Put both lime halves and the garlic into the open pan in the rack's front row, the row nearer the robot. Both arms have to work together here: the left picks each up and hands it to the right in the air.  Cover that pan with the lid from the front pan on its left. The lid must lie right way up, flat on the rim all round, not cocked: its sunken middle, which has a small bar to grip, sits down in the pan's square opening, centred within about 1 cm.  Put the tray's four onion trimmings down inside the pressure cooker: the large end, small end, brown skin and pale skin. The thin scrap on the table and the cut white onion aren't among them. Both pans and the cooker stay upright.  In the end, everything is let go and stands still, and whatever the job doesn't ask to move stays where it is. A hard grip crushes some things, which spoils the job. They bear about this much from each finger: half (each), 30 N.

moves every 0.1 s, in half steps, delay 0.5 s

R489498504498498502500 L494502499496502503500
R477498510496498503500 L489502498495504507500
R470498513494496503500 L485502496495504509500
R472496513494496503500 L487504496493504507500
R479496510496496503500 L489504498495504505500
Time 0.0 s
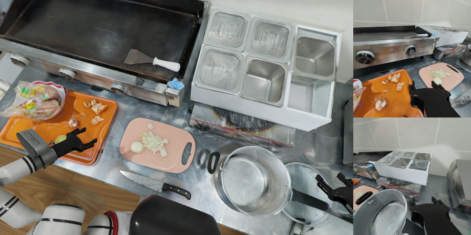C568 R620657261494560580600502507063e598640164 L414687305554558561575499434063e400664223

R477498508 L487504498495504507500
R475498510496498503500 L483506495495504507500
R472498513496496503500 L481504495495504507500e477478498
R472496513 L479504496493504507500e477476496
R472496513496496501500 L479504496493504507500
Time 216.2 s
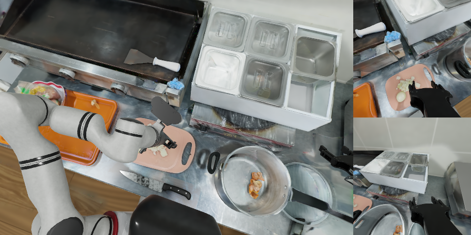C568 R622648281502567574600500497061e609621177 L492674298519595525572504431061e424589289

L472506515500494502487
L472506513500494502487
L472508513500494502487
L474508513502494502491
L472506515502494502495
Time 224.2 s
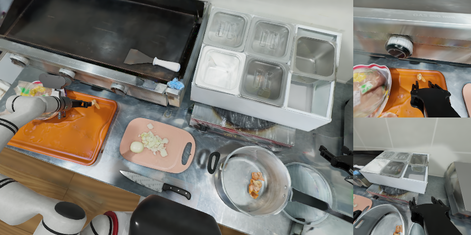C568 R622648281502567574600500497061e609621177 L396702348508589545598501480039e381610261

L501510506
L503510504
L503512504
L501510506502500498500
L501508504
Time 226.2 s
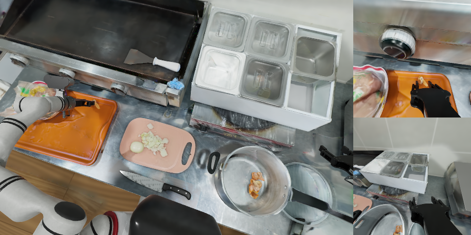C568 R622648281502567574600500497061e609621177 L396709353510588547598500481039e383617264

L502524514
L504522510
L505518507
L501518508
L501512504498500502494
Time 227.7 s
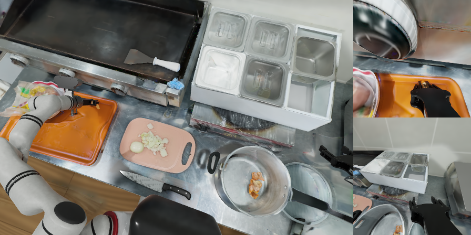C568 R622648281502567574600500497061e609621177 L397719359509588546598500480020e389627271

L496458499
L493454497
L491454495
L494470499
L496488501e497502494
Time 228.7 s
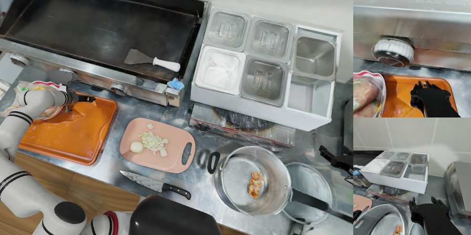C568 R622648281502567574600500497061e609621177 L398708358509588546598500480020e386619269

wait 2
L509476494500504500500
L518450489500508500500
L537422481502510500500
L554414470502510502500
L565414462500512502500
L564420460501514504500
L572426459501512504500e499450482
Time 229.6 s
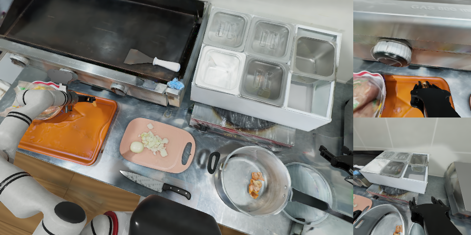C568 R622648281502567574600500497061e609621177 L399706357510589545598500478020e385617268

L576430458501512504500e504456485
L576434458503514504500
L578434458503514504500
L556454470500510502500
L532474484
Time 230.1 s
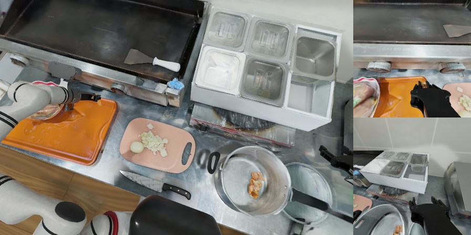C568 R622648281502567574600500497061e609621177 L416686348515588545595500469020e384602263

L522486488500502502500
L525484490
L521484490502504502500
L521484490e503500504
L523484490500504500500e503502506
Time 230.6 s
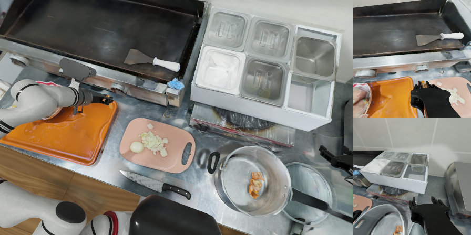C568 R622648281502567574600500497061e609621177 L433672339517588543591502460020e385593261

L523486490
L524486488500504500500
L524486488
L525486490500504502500
L525486490
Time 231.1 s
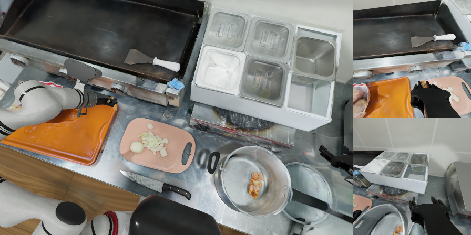C568 R622648281502567574600500497061e609621177 L439668336518588543591503458020e387591262

L524486488502504502500
L524488488
L523486490500504502500
L523486490
L524490488500504500500
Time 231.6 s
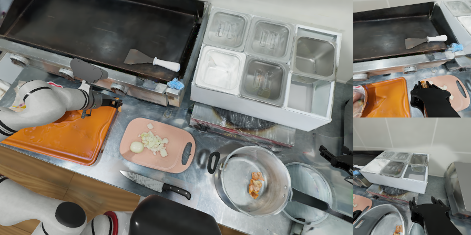C568 R622648281502567574600500497061e609621177 L445665333519589542589503455020e388590264

L526494487
L528494487500504500500e509510519
L528492487
L526490487500504502500
L527490489500506502500
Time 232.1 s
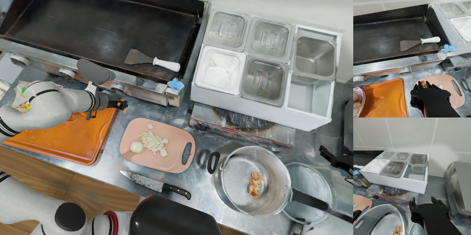C568 R622648281502567574600500497061e609621177 L451662330519589542588504453020e390589266

L527492489
L524492488
L526494487500504502500
L527494489500506502500
L528496487
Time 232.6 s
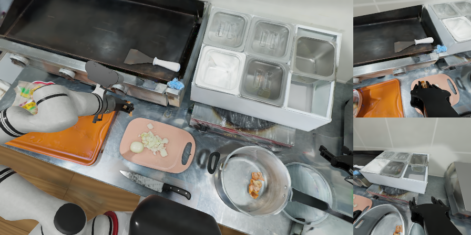C568 R622648281502567574600500497061e609621177 L457660326520589542586504450020e393590270

L526496487502504500500
L528496487
L527494489500504502500
L528494487
L526494487500504500500
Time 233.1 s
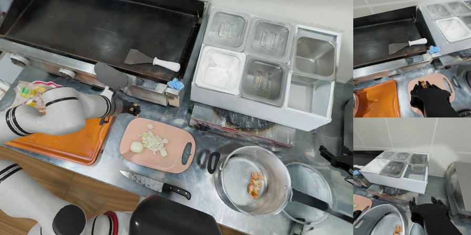C568 R622648281502567574600500497061e609621177 L464659323520589541585505447020e396590274

L526498487
L526500487500504502500e522510523
L528500487500506502500e524510524
L528498487
L527498489500504500500
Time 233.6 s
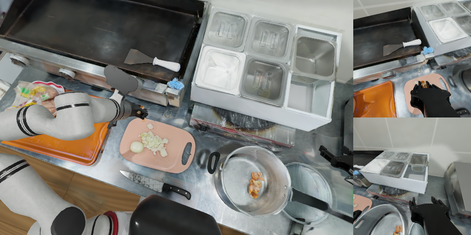C568 R622648281502567574600500497061e609621177 L470658320521589540583505445020e401590278

L526498487
L528498487500504502500
L527498489
L527500489500504500500
L526502487500504500500
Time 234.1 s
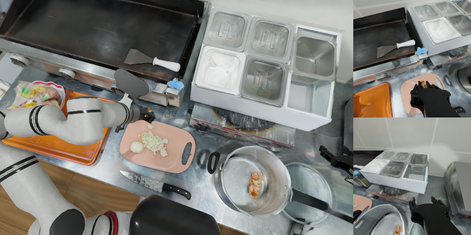C568 R622648281502567574600500497061e609621177 L477658317522589539582505442020e406591283

L526502487500504500500
L526502487500506500500
L526502487
L526502487500504502500
L528500487
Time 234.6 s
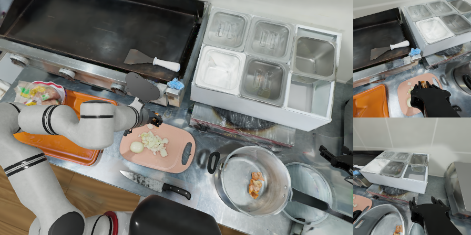C568 R622648281502567574600500497061e609621177 L484658313522590538580506440020e413591286

L526500487500504500500
L526502487e526512512
L524504488500504500500e526512512
L528504485
L526502487498504500500
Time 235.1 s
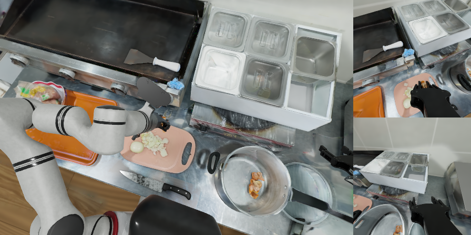C568 R622648281502567574600500497061e609621177 L490658310523590537577506437020e419591289

L526502487
L526504485498504500500
L528504485
L524504488500504498500
L524504486
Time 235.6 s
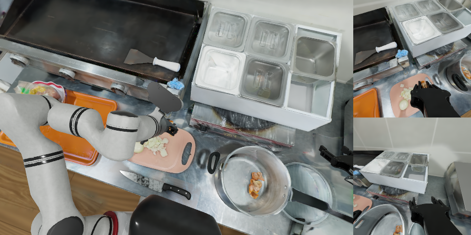C568 R622648281502567574600500497061e609621177 L497659307524590536575506435020e426592291

L526504485500504500500
L528504485498506500500
L526504485498506498500
L526504485
L526504485500504498500
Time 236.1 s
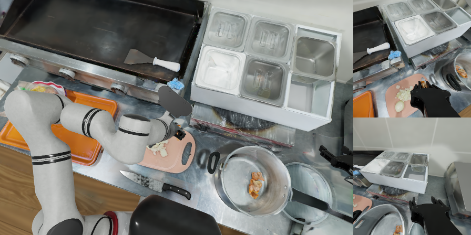C568 R622648281502567574600500497061e609621177 L503660303526591534573504432020e432593292

L526504485
L524504486498504500500
L526502483498506500500e525512504
L526504483498504498500e523514504
L526504483498504498500
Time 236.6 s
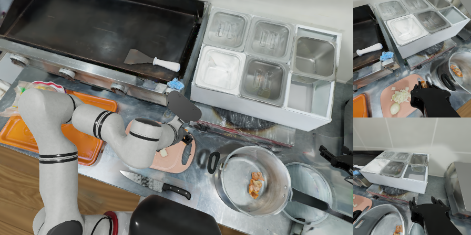C568 R622648281502567574600500497061e609621177 L509661299528591531571503429020e438593293

L526504483498504498500
L526504483500506498500
L526504483500504498500
L526504483498504498500
L526504485
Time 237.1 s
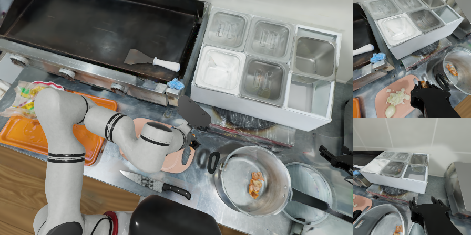C568 R622648281502567574600500497061e609621177 L515663295529591529568501427020e444595293

L524504486498504498500
L526504483497506496500
L526504483497506496500
L526502483
L526504483498504498500
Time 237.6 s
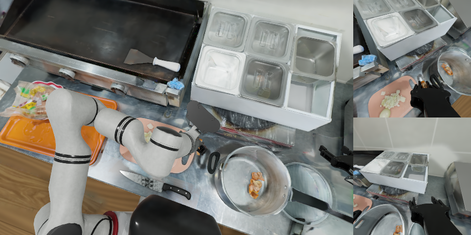C568 R622648281502567574600500497061e609621177 L521664291531591526565499424020e449596293

L526504483498506498500
L526504483
L526504483500504498500
L526504483497506496500e516516499
L524506486497504496500e516516499
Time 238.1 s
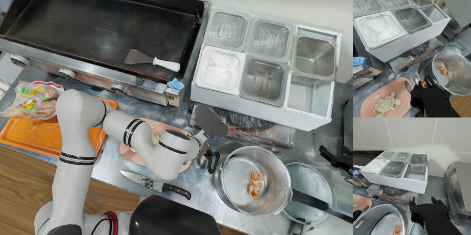C568 R622648281502567574600500497061e609621177 L527665287534591522562496422020e453598292

L524506484497504496500
L526506483
L526504483498504498500
L526504483498506498500
L526506483497506496500
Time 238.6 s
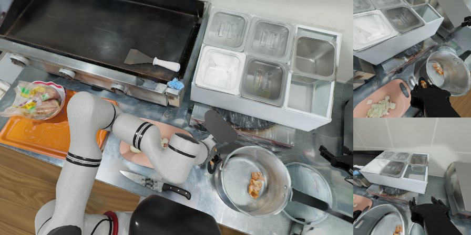C568 R622648281502567574600500497061e609621177 L534666283537591519559493419020e458600292

L524506484
L524506486498504498500
L526506485498506498500
L526508485499504496500
L526508485499504496500
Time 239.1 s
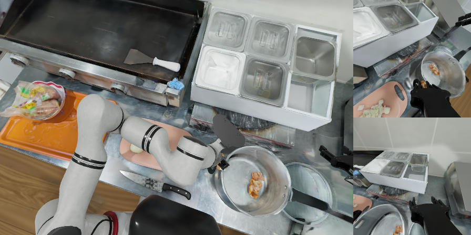C568 R622648281502567574600500497061e609621177 L540667278539591515556490417020e462602291

L526508483500506498500
L526506485498506498500
L526506483497506496500
L524506486
L524510488500504498500
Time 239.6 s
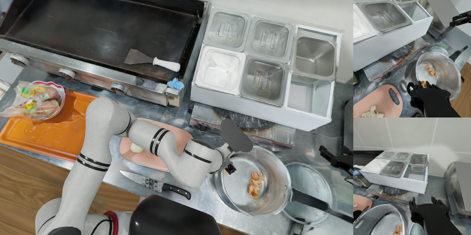C568 R622648281502567574600500497061e609621177 L546669275542590512552487416020e465604290

L524510488499506496500
L524510488499506496500
L525512490
L527512489502504498500
L526510487501506496500
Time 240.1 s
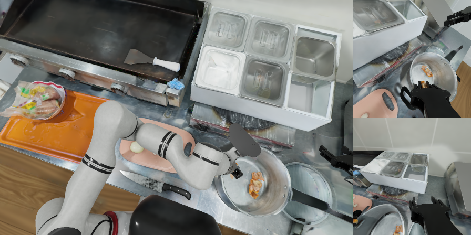C568 R622648281502567574600500497061e609621177 L552671271544589509548485414020e469606288

L527510489499506496500e515520491
L525510490e515520491
L523514492500504498500
L523514494502506498500
L526516496504504497500
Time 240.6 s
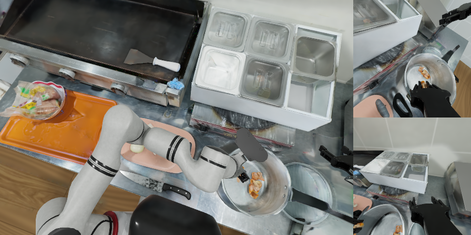C568 R622648281502567574600500497061e609621177 L558674268547588507544483412020e472608286

L526516496504504497500
L525516494501504496500
L524516496501504496500
L524518496504504497500
L524516496504504497500
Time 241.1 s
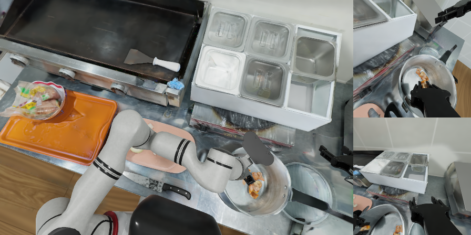C568 R622648281502567574600500497061e609621177 L565677266549587505540482410020e476612284

L522516498504504497500
L521518503504504497500
L521520503506504497500
L523522502506504497500
L521522503506504499500
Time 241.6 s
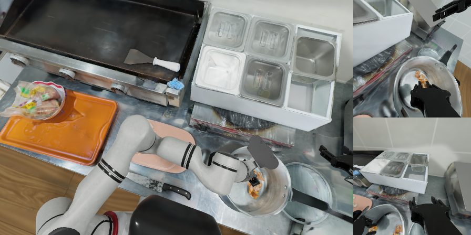C568 R622648281502567574600500497061e609621177 L571681265552585505537483408020e479615282

L521520503504504497500
L522520500504504497500
L519520503504502497500
L517520503506504497500
L515522505508504499500
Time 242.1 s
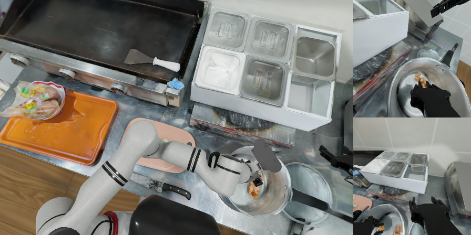C568 R622648281502567574600500497061e609621177 L576686266554584507533486407020e481618280

L514526508506502499500e510500490
L515524504506502497500
L515522505506502497500
L517524505508504499500
L515526505508504499500
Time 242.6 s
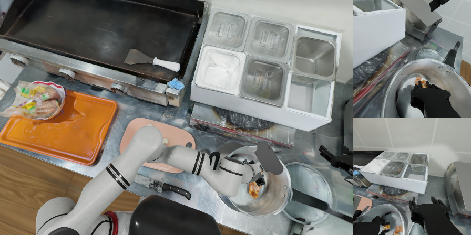C568 R622648281502567574600500497061e609621177 L581691267556583508530489405020e484621277

L514522502506504497500
L509524503
L505524503504500499500e507496493
L503524504e507492493
L506516501504502497500
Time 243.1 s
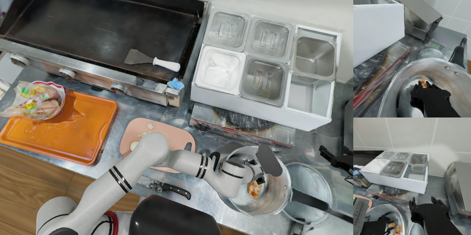C568 R622648281502567574600500497061e609621177 L585698269557581512528494404020e486623274

L505516503
L502518500504502499500
L502516502
L502514500
L502512502e505492495
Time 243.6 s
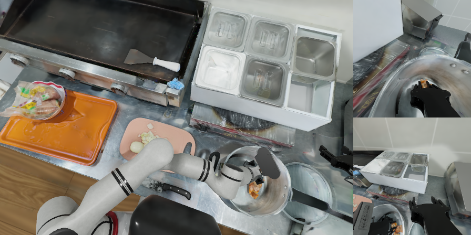C568 R622648281502567574600500497061e609621177 L586703270558580514527497404020e488625272

L502512502502502500500e507488495
L505506503
L503506506
L502506502502500500500
L500508498
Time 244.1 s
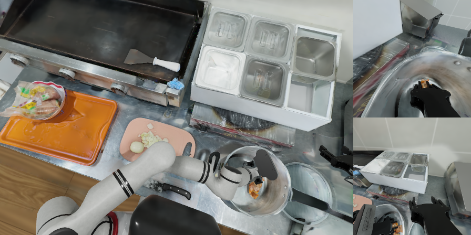C568 R622648281502567574600500497061e609621177 L587708270559579515526499404020e488627271

L500508500
L500510500
L500510500e505490495
L500510500e507488495
L504504501
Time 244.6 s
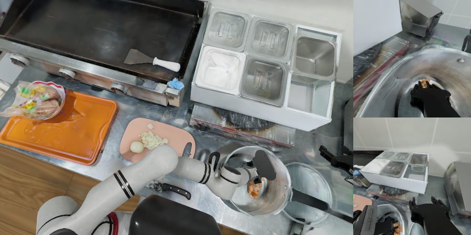C568 R622648281502567574600500497061e609621177 L587710270559579515526500403020e489626270

L503506504
L500506498
L500504498
hold
hold
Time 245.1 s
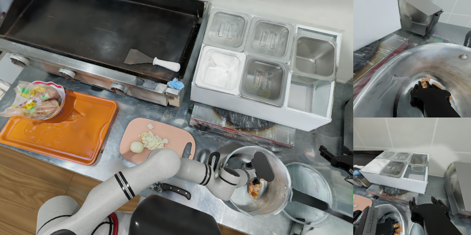C568 R622648281502567574600500497061e609621177 L587713269559579515525500403020e490625269

hold
hold
L500500500500500500515
L500500500500500500515
L500500500500500500511
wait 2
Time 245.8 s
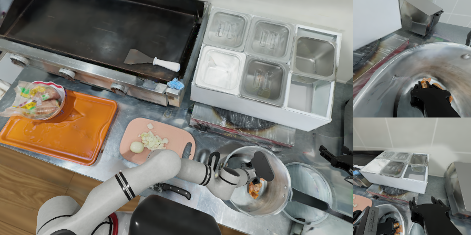C568 R622648281502567574600500497061e609621177 L587713270559579516526500403020e490626268

hold
hold
L500476500
L500450500
L491422493496504501500
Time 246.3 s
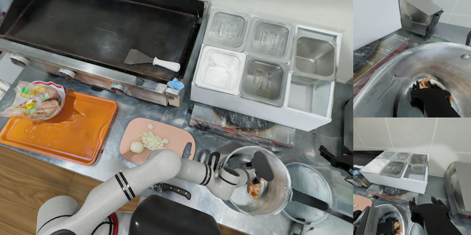C568 R622648281502567574600500497061e609621177 L587713270559579516525500403034e490625269

L479412483492508503500
L477440486492506503500
L478472490496504503500
L475490486497504505500
L478486488497504505500
L480486487496506503500
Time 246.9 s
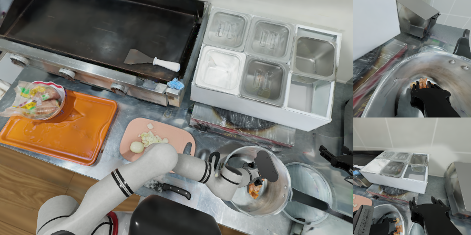C568 R622648281502567574600500497061e609621177 L585703267558580512522498403034e489620272

L479488485494506503500
L480488487494504503500
L467458496499510504528
L452430504501518506528
L457408522505518505518
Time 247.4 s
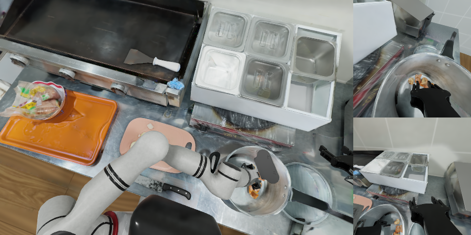C568 R622648281502567574600500497061e609621177 L580697263556583506517495402034e485613277

L464406528507516505500
L461406519507518505500
L449412509505518505500
L456434502503516506500
L467452500503512506500
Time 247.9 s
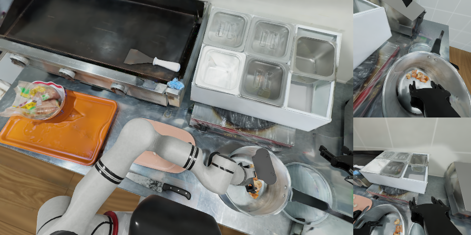C568 R622648281502567574600500497061e609621177 L571687261552585498505495400060e478607282

L483476497501506504500
L496490499e500506502
Le500510502
hold
hold
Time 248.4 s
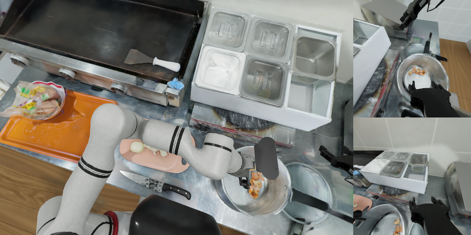C568 R622648281502567574600500497061e609621177 L560667264547588495489500401062e470596285

hold
hold
hold
hold
hold
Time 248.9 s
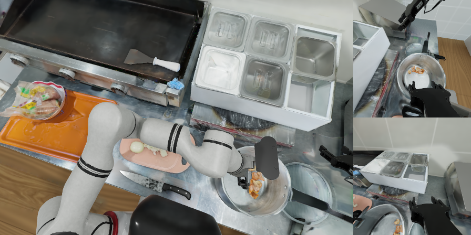C568 R622648281502567574600500497061e609621177 L559665264547588494487500401062e470596285

hold
hold
hold
hold
hold
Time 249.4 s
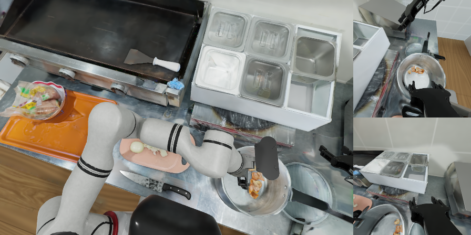C568 R622648281502567574600500497061e609621177 L559665264547588494487500401062e470596285

hold
hold
hold
hold
hold
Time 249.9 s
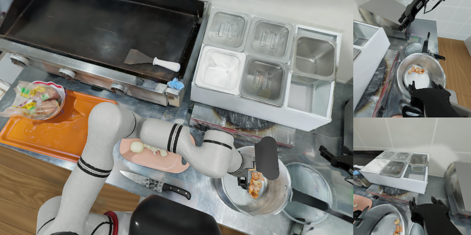C568 R622648281502567574600500497061e609621177 L559665264547588494487500401062e470596285

done
